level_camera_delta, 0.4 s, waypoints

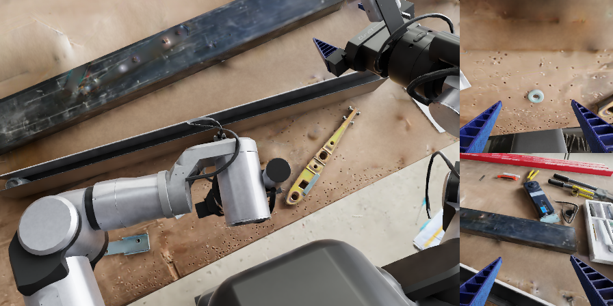R 195 663 360, -50 55 67, 79 -4 62, 103. L 17 863 56, -1 100 0, 95 1 30, 103. Camera 891, 0 98 18, 100 0 0

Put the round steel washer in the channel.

L500504499500500499445
